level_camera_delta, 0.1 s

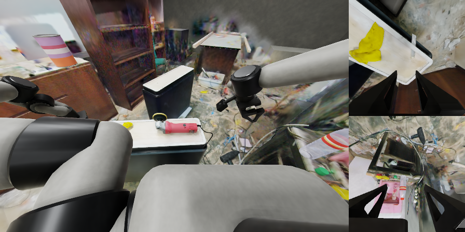R 330 290 308, 58 81 -11, 17 1 98, 89. L -447 409 291, -1 100 0, -77 0 -63, 43. Base. Camera 1202, 1 71 70, 100 -1 0

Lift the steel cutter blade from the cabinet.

R500500500500500500500 L493525492500501499501
